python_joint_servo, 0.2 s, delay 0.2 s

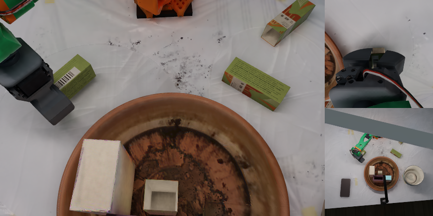R joints 40 37 -37 89 88, 190 -175 42, 2 0 -100, -71 -70 -1, 25. Camera 363 -8 359, -42 -1 -91, 4 100 -3
arm.servo_j([0.693, 0.652, -0.651, 1.547, 1.528])
arm.gripper.move(0.025)

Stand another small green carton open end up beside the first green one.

arm.servo_j([0.693, 0.591, -0.652, 1.563, 1.530])
arm.gripper.move(0.014)
